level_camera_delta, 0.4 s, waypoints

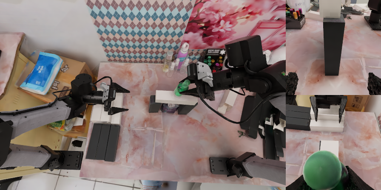R 133 444 197, -80 60 7, 4 -6 100, 36. L -80 584 200, 97 24 -3, -3 0 -100, 83. Camera 725, -1 93 36, 100 1 0

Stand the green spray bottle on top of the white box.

R499501494498499500497 L500500500500500500501
